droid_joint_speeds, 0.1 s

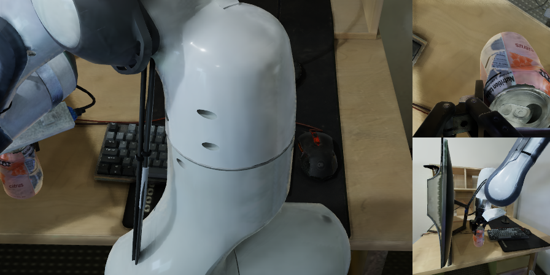R joints 15 3 30 -146 -11 159 22, 354 358 157, 16 10 -98, -51 86 1, 65. Camera -409 3 985, 70 4 -71, 5 -100 0

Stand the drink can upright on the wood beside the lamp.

[-0.01, 0.02, 0.00, 0.02, 0.01, -0.02, -0.01, 0.27]
